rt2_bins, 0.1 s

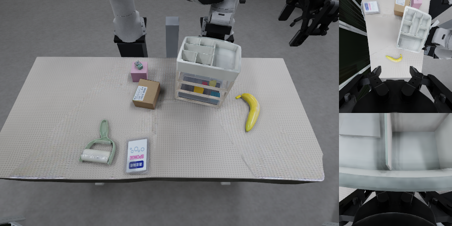R 293 150 101, 40 -10 -91, -25 -97 0, 62. L 485 258 395, 0 0 -100, -100 3 0, 85. Camera 841 -27 659, -45 0 -89, 0 100 0

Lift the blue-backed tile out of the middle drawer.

0 128 128 128 128 127 128 80 128 128 128 128 128 128 8
